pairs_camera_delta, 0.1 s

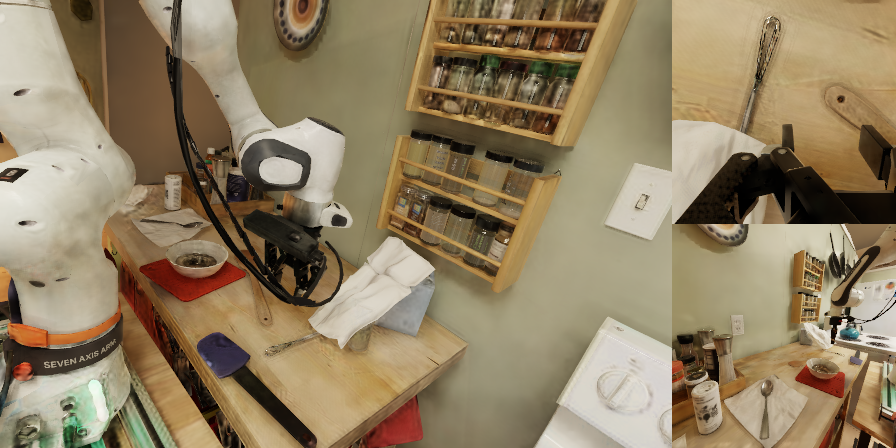R -102 137 751, -25 89 38, -82 -41 41, 52. Camera 522, 19 -91 -37

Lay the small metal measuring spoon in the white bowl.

position x=+28 y=+38 z=-27 rotation rx=-6.6 ry=+14.1 rz=+4.9
